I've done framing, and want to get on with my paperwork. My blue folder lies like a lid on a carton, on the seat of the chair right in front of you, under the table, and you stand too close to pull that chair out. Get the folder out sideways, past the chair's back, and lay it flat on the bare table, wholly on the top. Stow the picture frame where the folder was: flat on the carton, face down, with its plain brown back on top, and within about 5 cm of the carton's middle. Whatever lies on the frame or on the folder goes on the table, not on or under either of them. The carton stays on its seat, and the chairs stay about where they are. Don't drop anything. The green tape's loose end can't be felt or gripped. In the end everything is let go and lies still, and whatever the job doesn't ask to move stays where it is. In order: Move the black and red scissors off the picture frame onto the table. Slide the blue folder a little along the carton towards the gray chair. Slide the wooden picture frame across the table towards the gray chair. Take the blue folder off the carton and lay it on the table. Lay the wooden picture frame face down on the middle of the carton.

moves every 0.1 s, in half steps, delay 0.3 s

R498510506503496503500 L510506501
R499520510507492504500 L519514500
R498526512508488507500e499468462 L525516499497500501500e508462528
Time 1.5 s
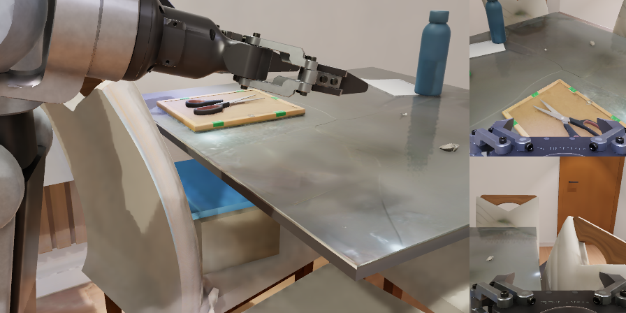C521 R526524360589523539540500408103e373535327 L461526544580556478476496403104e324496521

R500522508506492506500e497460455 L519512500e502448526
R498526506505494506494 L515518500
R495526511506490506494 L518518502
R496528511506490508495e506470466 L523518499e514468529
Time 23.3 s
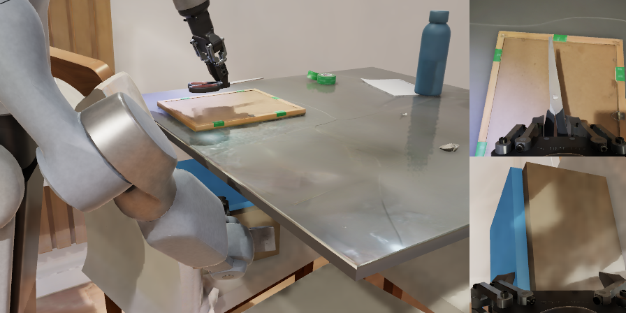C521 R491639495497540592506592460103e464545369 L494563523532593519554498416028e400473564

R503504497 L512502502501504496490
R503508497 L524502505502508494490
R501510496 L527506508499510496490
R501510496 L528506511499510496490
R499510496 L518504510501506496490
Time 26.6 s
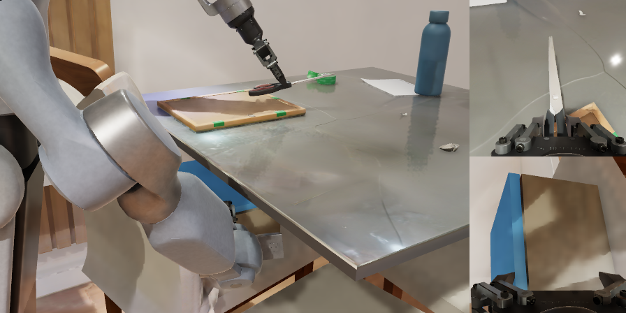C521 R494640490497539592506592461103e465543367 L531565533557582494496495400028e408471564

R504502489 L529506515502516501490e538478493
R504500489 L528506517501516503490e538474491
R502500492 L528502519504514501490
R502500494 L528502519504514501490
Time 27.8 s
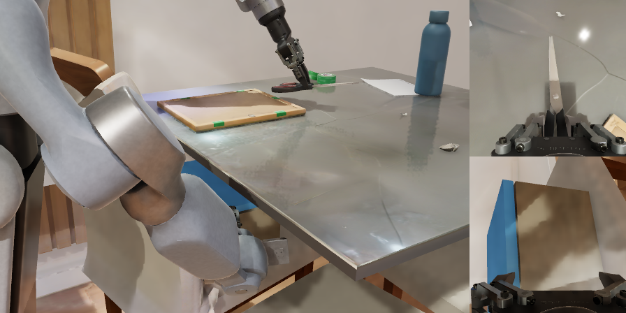C521 R496641486497540592506591460103e466542366 L544568539545587479461498408028e431462557

L516504515507518513490e571476455
L528492519509518511490
L518500522507510504490
L506518514
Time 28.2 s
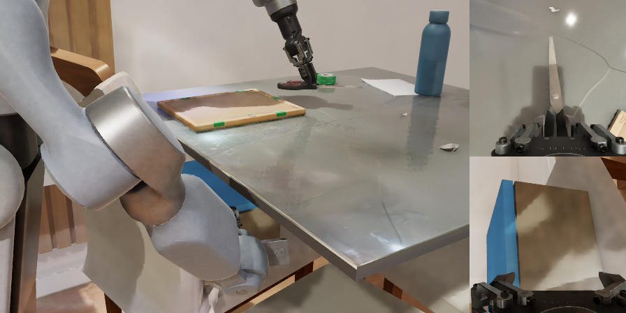C521 R496641486497540592506591460103e466542366 L547568541535591476450497413028e441460551

L498526506
L502522501501502503490
L504516501e519500485
L502514501
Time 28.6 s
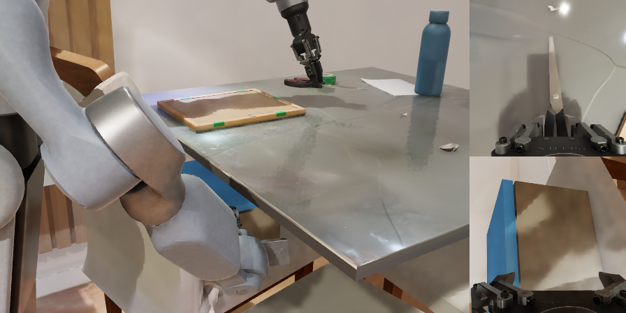C521 R496641486497540592506591460103e466542366 L549569543532592478447498415028e448459546

Re507494504 L501514504
Re509494505 L503510503
L501514498501502503490
L503512499
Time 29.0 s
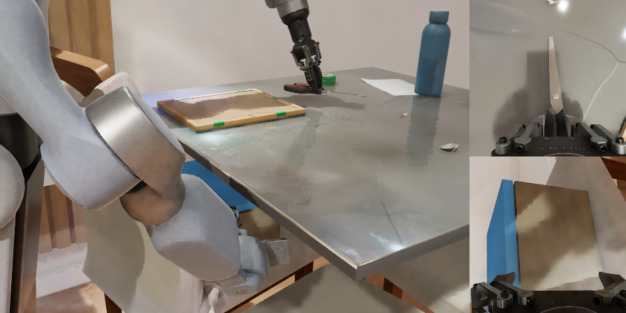C521 R496641486497540592506592460103e466542366 L550572544532592478446498416028e450460545

L503508499
L499510502
L500510500
L501512498
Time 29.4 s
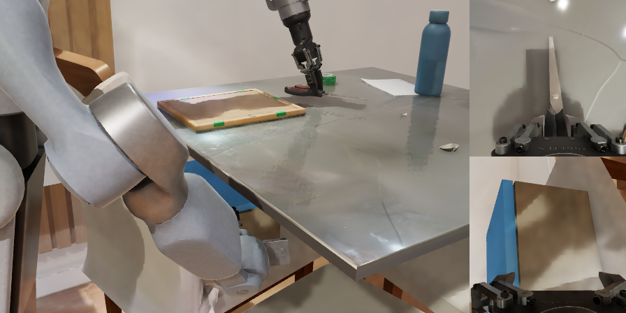C521 R496641486497540592507591460103e467542366 L550574544531593478446498416028e451461544

L503512499
L503512499e511498491
L503512499e511498491
L502510501
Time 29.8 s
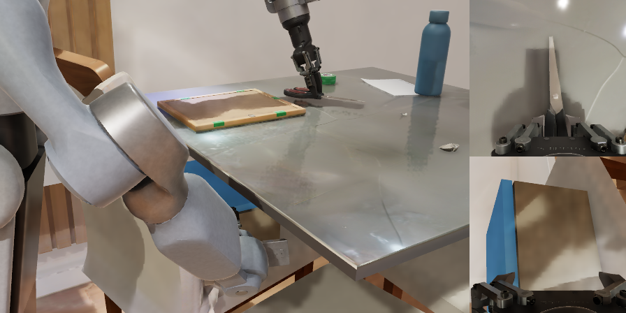C521 R496641486497540592506591460103e467542366 L550576544531593478446498416028e452461544

L504506501
L500506500
hold
hold
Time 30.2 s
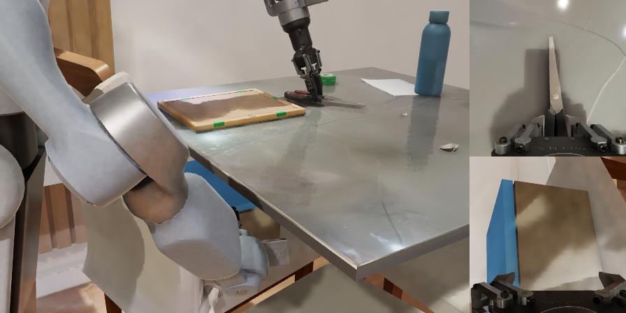C521 R496641486497540592506591460103e467541366 L550577544531593478446498416028e453462543

hold
L503502499501502498531
L501502498500502500531
L498502499500500500528
L497502501500500500511
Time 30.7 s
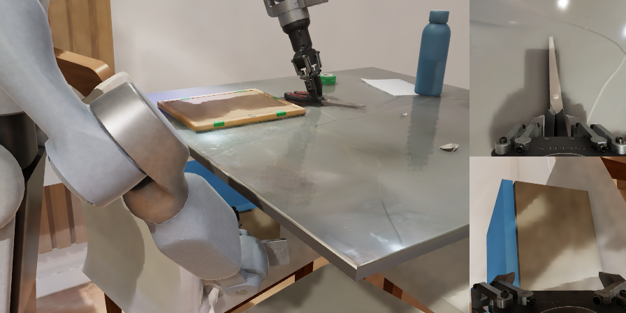C521 R496641486497540592506591460103e467541366 L550577544531592478446498416030e453462543

hold
hold
hold
hold
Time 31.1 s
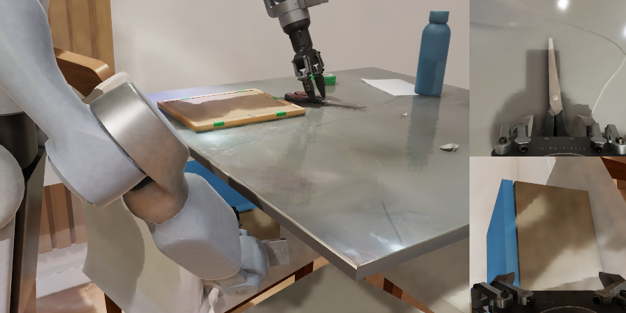C521 R496641486497540592506591460103e467541366 L550577544531592478445498416058e453462543

L497488501
L493478502
L494468505
L492470504
L492470504
L493478502
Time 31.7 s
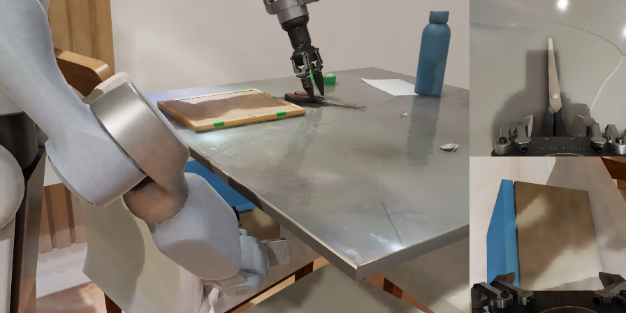C521 R496641486497540592506591460103e467541366 L549574544531592478445498416058e451460544

L487486502500502500509
L477492506501504503509
L472490508502504501507
L475488505500504500500
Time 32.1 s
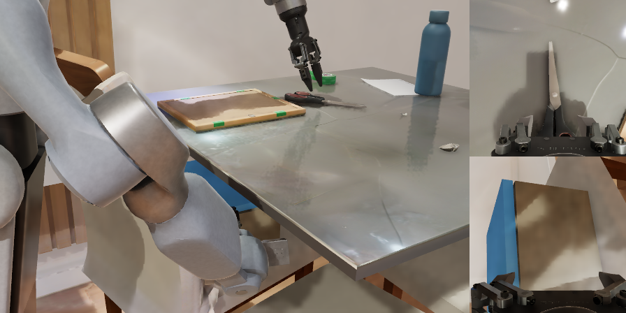C521 R496641486497540592506591460103e467541366 L547570545531592478445498417060e449456545

L474490504500504500500e484480505
L474490504500506500500e484480505
L475488505
L473492506500504500510
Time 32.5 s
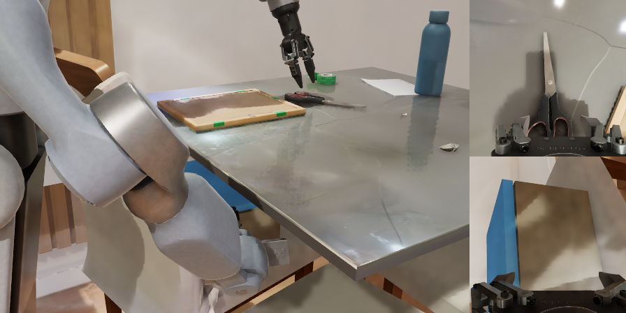C521 R496641486497540592506591460103e467541366 L542568547529593478443498418066e445454547

L472496504500506500510
L472498504500506500508
L472498504500506500500
L474498504
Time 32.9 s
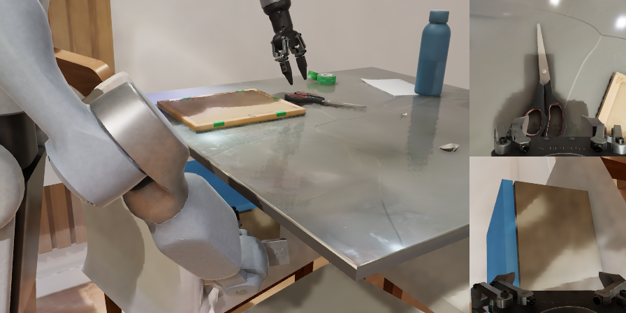C521 R496641486497540592506591460103e467541366 L536567549529593477440499420074e441451549

L474498504500506500500
L471498506500506500500
L480496504
L480498502499504502510
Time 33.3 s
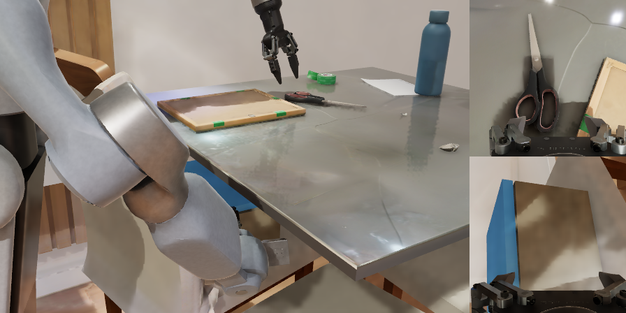C521 R496641486497540592506591460103e467541366 L530567550527593476437499422076e437450551

L477496501500506500510
L473498506500506500508
L471498506
L474498504500506500500
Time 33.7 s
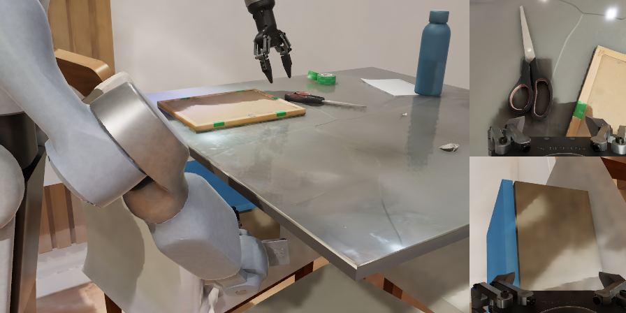C521 R496641486497540592506591460103e467541366 L525567551526593475434498425084e433449553

L474498504500506500500
L472498504500506500500
L479496502
R500496500 L479498502500504500507
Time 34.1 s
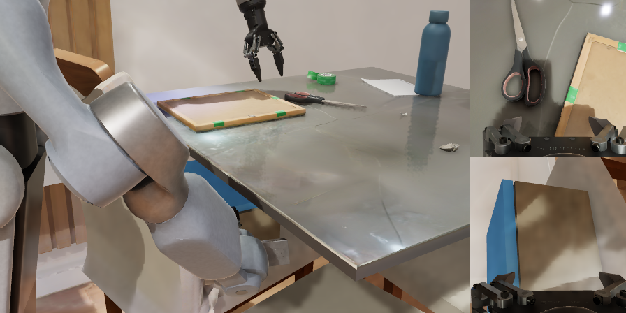C521 R496641486497540592506591460103e467541366 L519567553525594475432498427086e429448554

R500492500 L477500501500506500507
R501490498499502502500 L472500502500506500505
R504490495497502503500 L470500501500506500500
R503488497 L473498500500506500500
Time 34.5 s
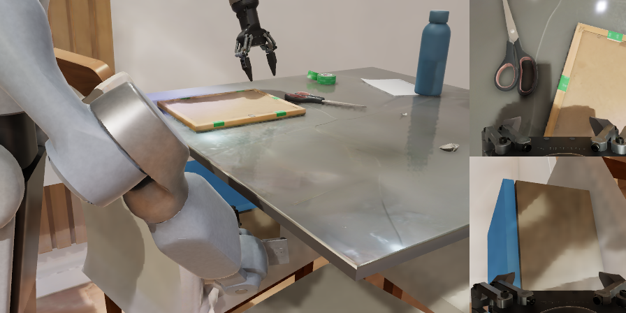C521 R496640487497540592506592460103e468541365 L514567554524594474429498429091e424448556

R504486499 L473500500500506500500
R503490497499500502500 L473498500500506500500
R503492497 L479498500
R497496501497502501500 L480500498500504500500
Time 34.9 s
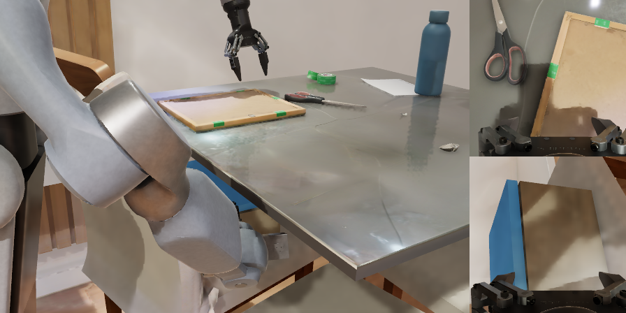C521 R496638487497541591505591459103e468540363 L508567555522594474426499432092e420447557

R493500508 L475502499500506500500
R488498513499502504500 L470502497500506500500e470510510
R486502512 L471502497500506500500e468510509
R483500516 L473500494500506500500
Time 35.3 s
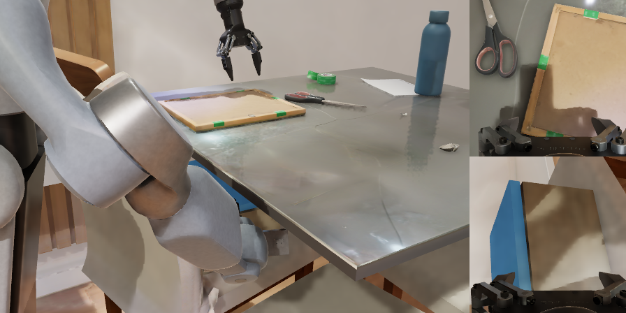C521 R496637487497542591504591458102e468540362 L503567556521594473424498435092e416448558

R485502514499500504500 L474500496500506500500
R485500514 L472500496500506500500
R488500511 L480502498
R491502510 L481500494500506500500
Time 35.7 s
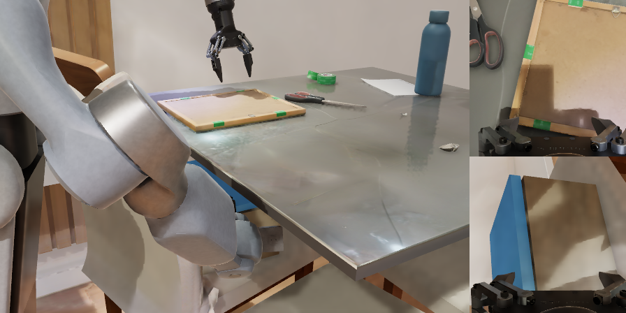C521 R493637490497543590502591458102e468540363 L497568556520594473422498438092e410449560

R496504507 L476502495500508500500
R498506506 L472502496500508500500
R499508504 L472504496500506500500
R496506505 L475502494500506500500
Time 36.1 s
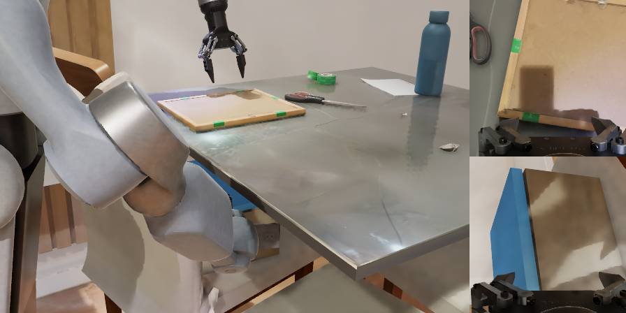C521 R491637492496542591502591458102e468541364 L492569556518595473419499441092e406449561

R496506505 L477502493
R497506503 L481500494500506500500e474514504
R499506502 L480500496e475514505
R499506502 L487500496
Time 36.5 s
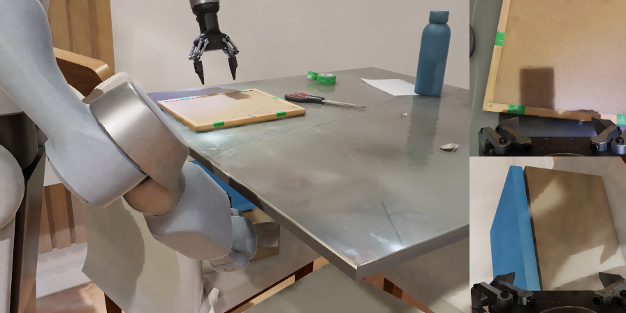C521 R491637494496542591501591458102e467541366 L486570555516595472417498444092e401451561

R498508499 L489500496500504500500
R499510497 L488500498
R499510496 L488500498
R497510497 L489500496500502500500
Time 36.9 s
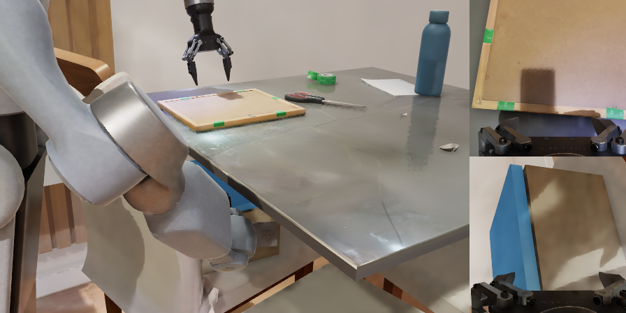C521 R491638494496542591501591458102e467542367 L483570555515595472415498447092e397452562

R495508496 L490500497500504500500
R495508496 L492500498
R497508497 L490502497
R497510497 L490500497500502500500
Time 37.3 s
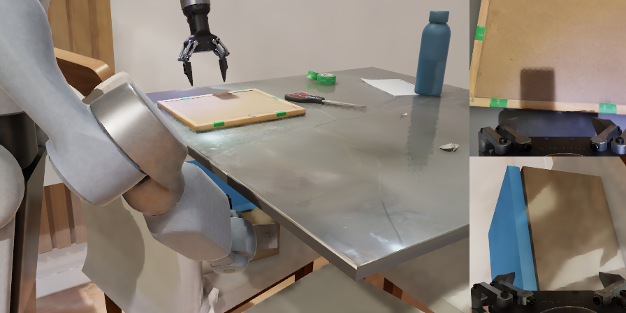C521 R491639494497542591501591458102e467542367 L480570555514595472414498449092e395453562

R495510496 L492500498
R495510496 L494500498501504498500
R495510496 L492500498
R495510496 L492500498
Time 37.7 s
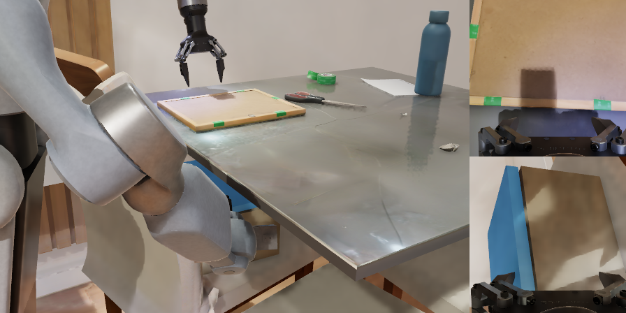C521 R492639494497542591501591458102e467542368 L478571555514595472414498449092e394453562

R494512494 L494500498500502500500
R494512494 L494500498
R494512494 L492500498500504500500
R494512494 L496498499
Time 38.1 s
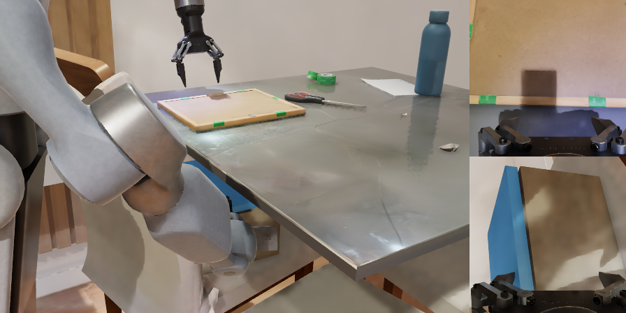C521 R492639494497542591501591458102e467542369 L476571555514595472413498451092e392453562

R494512494
R494512494
R494512492
R494510492
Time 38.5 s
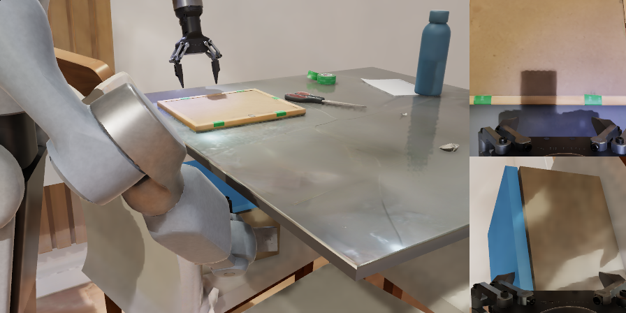C521 R492640495497542591501591458102e466542369 L475571554513595471412498452092e392452562

R494510494
R495510494
R495508494
R495508494
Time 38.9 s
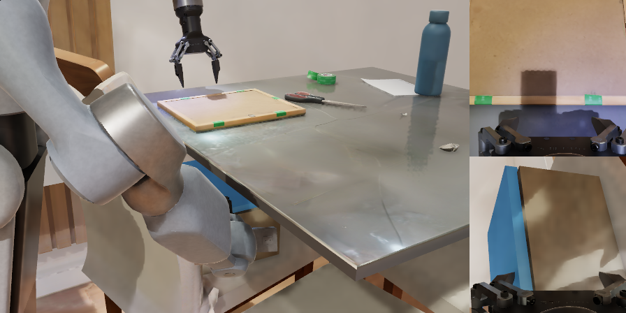C521 R491640494497542591501591458103e466543369 L475571554513595472412498452092e392452562

R495508494
R497510491
R500512487
R503512482
R507510479
R509510478
R512510474
R515510473
R514512475
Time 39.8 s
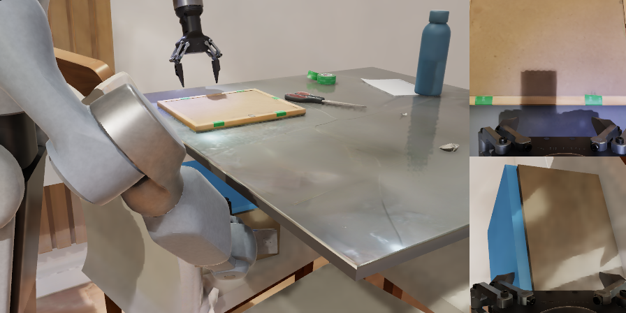C521 R491640493496541591501591459103e466543369 L475571554513595472412498452092e392452562

R510512480
R510512482
R509512484
R509510484
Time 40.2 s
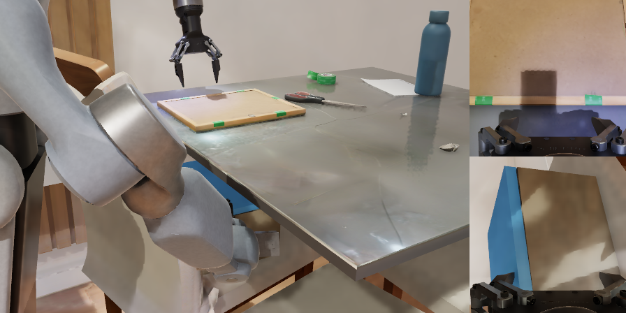C521 R492640492496541591501591459103e467542368 L475571554513595472412498452092e392452562

R509510484
R509510484
R509510486
R509510486
R515510479
R519510472
R518510474
R518512474
R518512474
R521512473
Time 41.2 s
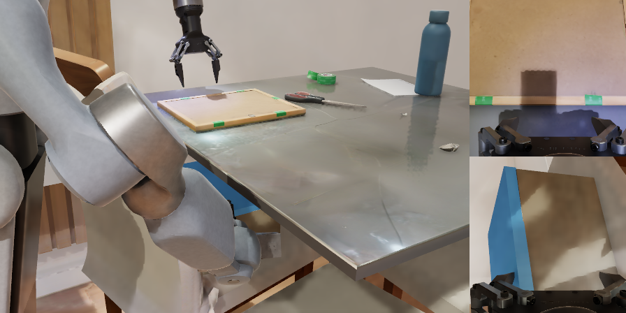C521 R492640490495541591501591459103e467542367 L475571554513595472412498452092e392452562

R521512473
R523512472
R521512473
R518512476
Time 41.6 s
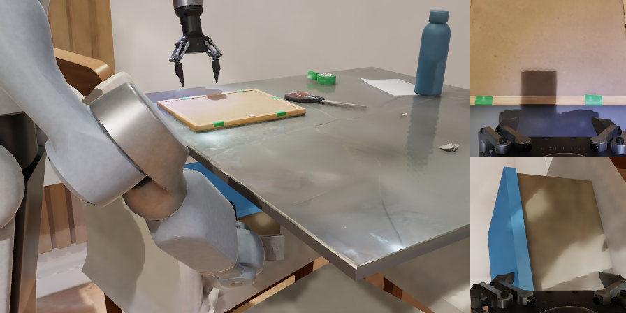C521 R494640489495541591501591459103e467542366 L475571554513595472412498452092e392452562

R514510481
R514510483
R511510485
R511510485
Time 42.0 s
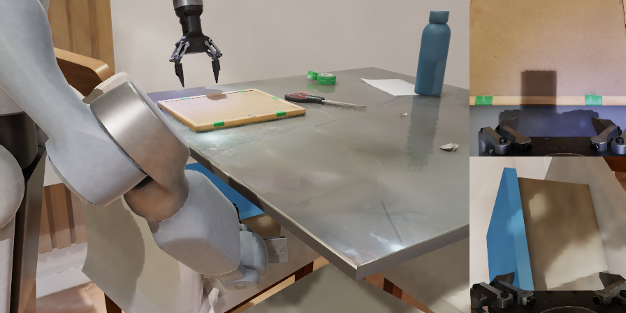C521 R495640487495541591501591459103e467541366 L475571554513595472412498452092e392452562

R511510485
R511510485
R511508485
R511508485 L500512500
R510508486 L500524500
R510508488 L498534499
R510508488 L497532501
R510508488 L504524493
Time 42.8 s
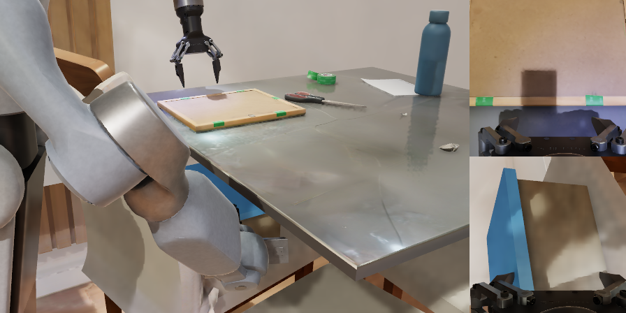C521 R495640487495541591501591459103e467541366 L476573554513595472412498453092e393453562

R510508488 L509520484
R510508488 L504514487
R510508488 L502508482
R510508488 L507502477
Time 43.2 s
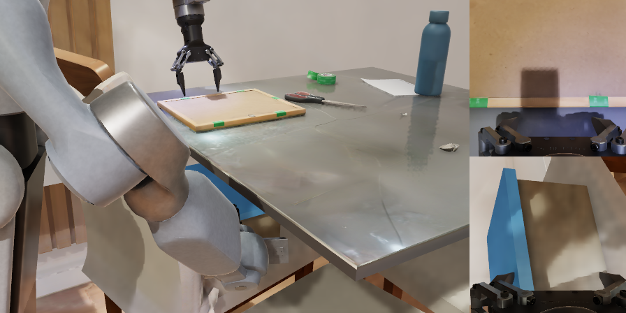C521 R495640487495541591501591459103e467541366 L477577553514595472412499453092e394456563

R510508488 L507502471500498500500
R510508488 L508502469
R510508488 L506502473
R510508488 L506502473500498500500
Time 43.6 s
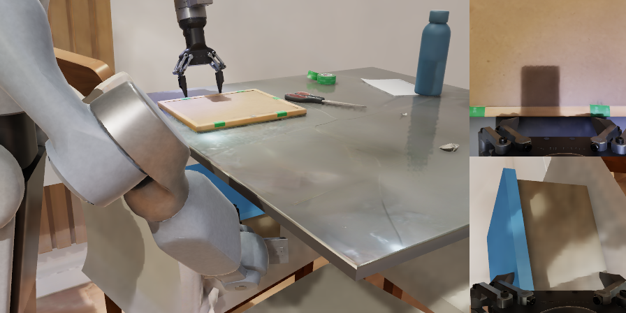C521 R495640487495541591501591459103e467541366 L478578548514595472412499452092e396456563

R510508488e511492499 L504504472
R510508488e511490499 L506502468497498501500
R510508488 L508502469
R509508492 L507502471500498500500
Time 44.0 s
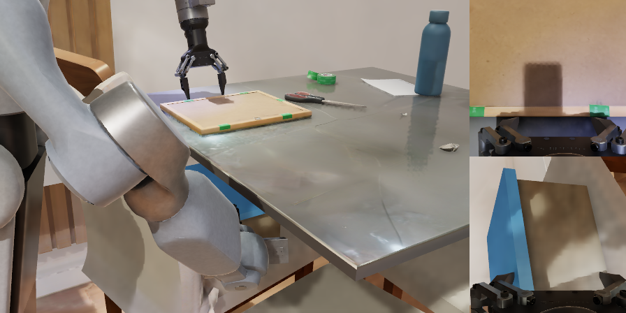C521 R495640486496541591500591459103e468541366 L480578543514595472413499451092e397455563

R507508492 L504502474e502506501
R507506492 L504502472499498502500
R509506490 L507504471
R509508490 L505504470500496500500
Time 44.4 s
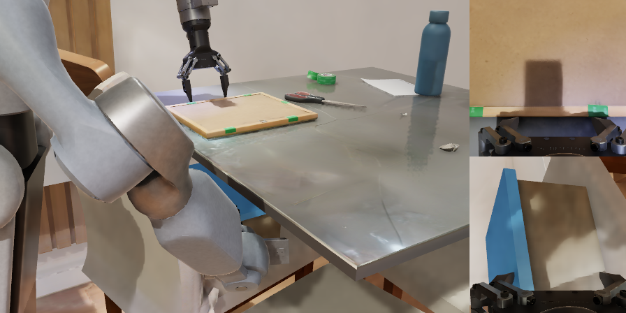C521 R495640486495541591501591459104e469540366 L481578538515595472413499451092e399455562

R509508490 L505502470
R509508490 L504502468
R509508490 L504502474499498502500
R509508490 L504504474
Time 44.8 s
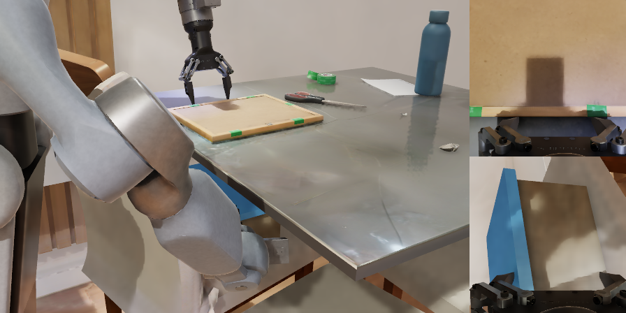C521 R495640487495541591501591459104e469540366 L483578533515595473414499449092e401454562

R509508490 L506504473500496500500
R509508490 L505502470
R509508490 L504502468497496501500
R509508490 L506502468
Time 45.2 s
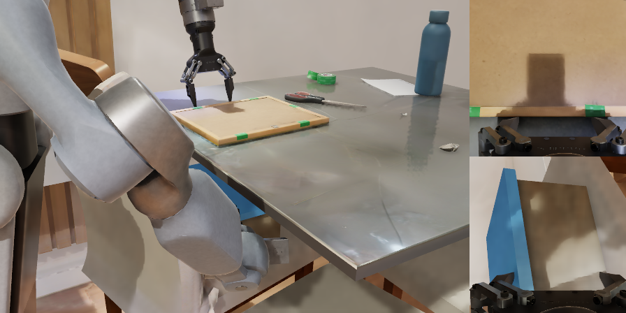C521 R495640487495541591501591459104e469540366 L485578527516595473415499447092e404454562

R509508490 L505504476
R509508490 L505502476502498501500
R509508490 L506502475502496501500
R509508490 L506502468499496502500
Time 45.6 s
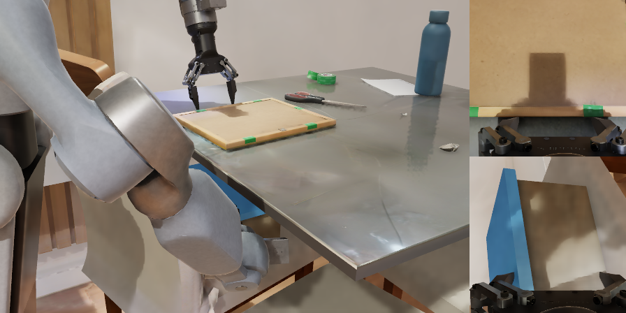C521 R495640487495541591501591459104e469540366 L487578522516595472416498446092e406453561

R509508490 L505504470e530482490
R509508490 L505504470500496500500e531480489
R509508490 L503502476
R509508490 L501504475
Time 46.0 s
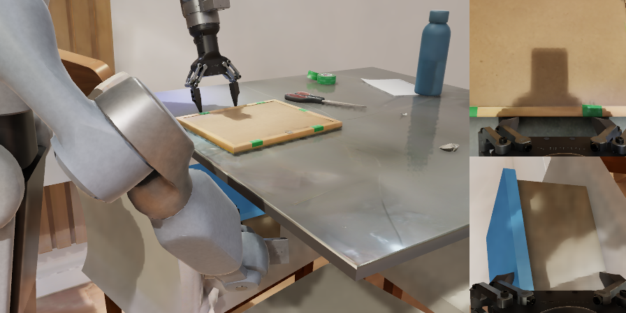C521 R495640486495541591501591459104e469540366 L489578516516595473417498444092e410452561

R507506490 L506504475499496502500
R507506490e509492497 L507502471
R509508490e509492499 L506502473500496500500e532480485
R509508490 L506502473e537476482
